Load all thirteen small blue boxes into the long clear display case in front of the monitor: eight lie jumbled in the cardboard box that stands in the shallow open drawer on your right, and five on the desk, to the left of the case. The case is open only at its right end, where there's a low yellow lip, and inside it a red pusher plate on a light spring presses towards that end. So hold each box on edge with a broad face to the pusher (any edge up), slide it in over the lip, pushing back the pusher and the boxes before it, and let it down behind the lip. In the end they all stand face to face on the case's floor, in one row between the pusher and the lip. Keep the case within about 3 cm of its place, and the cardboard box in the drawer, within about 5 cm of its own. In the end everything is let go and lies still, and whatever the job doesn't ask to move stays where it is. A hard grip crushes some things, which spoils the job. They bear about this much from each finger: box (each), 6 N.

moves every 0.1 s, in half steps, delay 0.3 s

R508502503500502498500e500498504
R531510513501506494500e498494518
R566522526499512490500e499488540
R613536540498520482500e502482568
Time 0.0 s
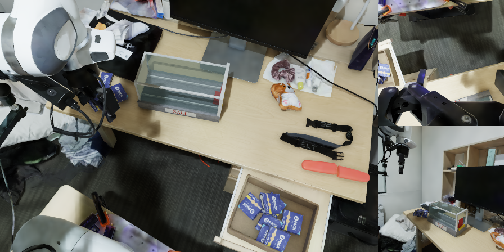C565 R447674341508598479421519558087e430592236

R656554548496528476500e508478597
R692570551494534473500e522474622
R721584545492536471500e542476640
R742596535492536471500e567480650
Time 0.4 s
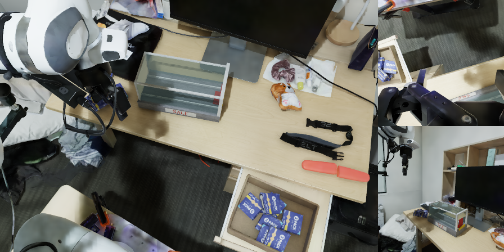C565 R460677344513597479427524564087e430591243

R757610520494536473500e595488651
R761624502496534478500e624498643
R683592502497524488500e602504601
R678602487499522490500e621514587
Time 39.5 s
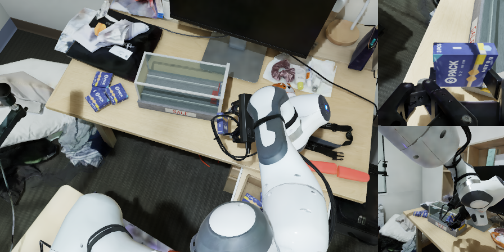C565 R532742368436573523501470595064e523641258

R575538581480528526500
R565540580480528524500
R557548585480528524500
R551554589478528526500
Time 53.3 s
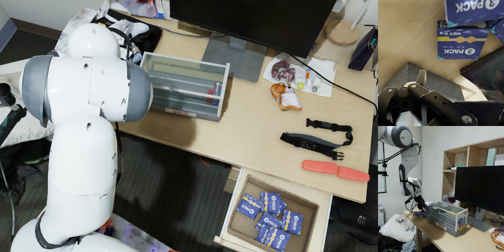C565 R433763415531589533449486585088e457622326

R484506499
R486502499
R486502497
R488502495
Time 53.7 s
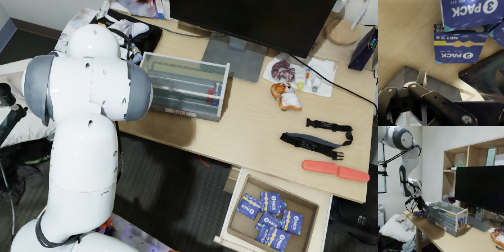C565 R432764416531589533449486585088e457623327

R490502495
R496500496
R500500496
R502500496
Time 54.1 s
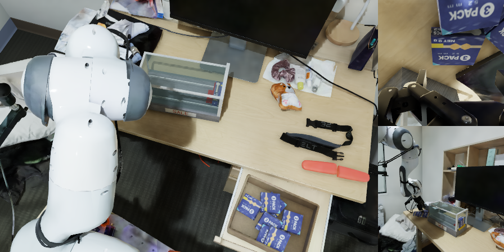C565 R431764416531589534448485584088e456624327

R500500496
R498498496
R498498496
R498498498
hold
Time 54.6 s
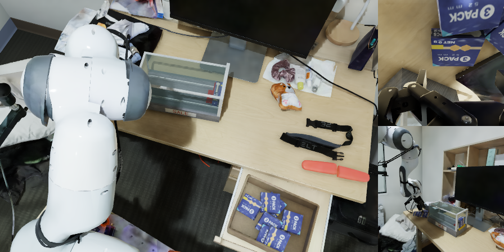C565 R431765416531589535448485584088e456624327

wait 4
R502496498
R502496498
R502496498
R504512500
R504526502
R504536504
R501542506
R497544508
R495542514
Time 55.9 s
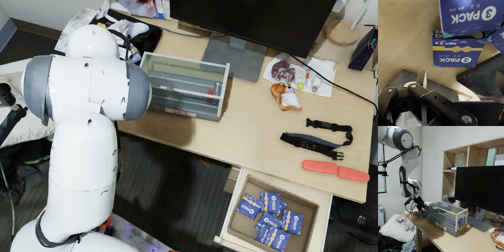C565 R431765416531589535448485584088e456624327

R494540518
R494538522
R492534519
R492532519
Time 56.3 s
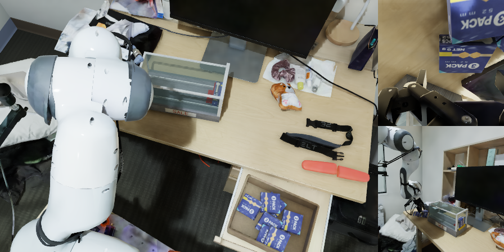C565 R432769414531589534448486584088e457626329

R492532519
R492526519
R492524517
R490520517
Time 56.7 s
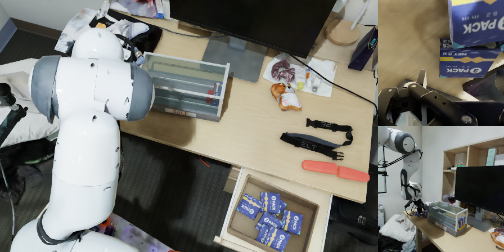C565 R432772415531589534448485584088e457628330

R490518517
R493518515
R493518515
R493518513
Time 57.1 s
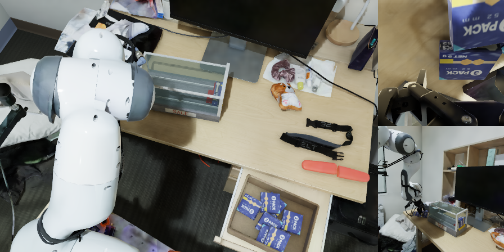C565 R432772415530589534448485584088e457629330

R495514510
R497508506
hold
hold
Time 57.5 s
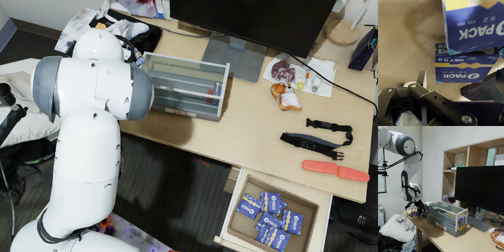C565 R431774417530589534448485584088e456630331

R502494498
R502496498
R502496496
R502496496
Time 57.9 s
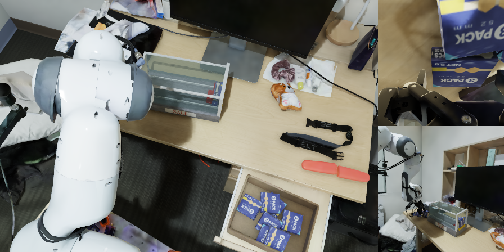C565 R431775417530589535448485584088e456632332

R502496496
R502496496
R502496496
R502496496
R502496496498500500477
R502496496498500500477
R502496496498500500481
R502496496498500500491
R502496496
R502496496
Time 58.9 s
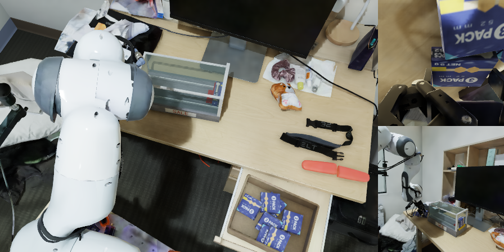C565 R431775418530589535448485584065e456632332

R500498496
R500498496
hold
hold
hold
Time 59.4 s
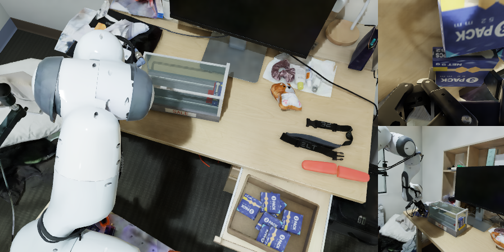C565 R431775417530589534448485584065e456631332

R500478500
R502458500
R502428500
R504406498
